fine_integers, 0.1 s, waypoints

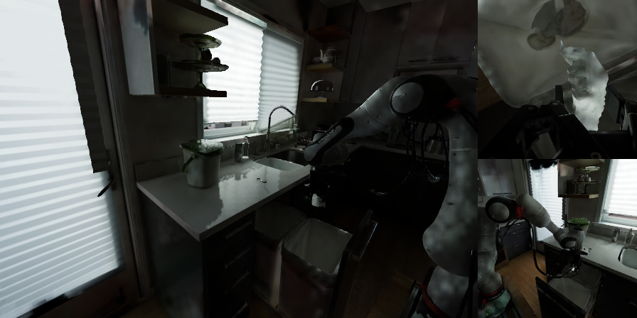R 513 -235 -3, -3 2 -100, 30 95 0, 44. Camera 56 614 477, 76 -59 -29, -61 -80 3
51272,-23515,-309,-4747,-30685,-153,4404

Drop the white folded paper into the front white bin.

44393,-23920,-1616,-4677,-31063,20,357
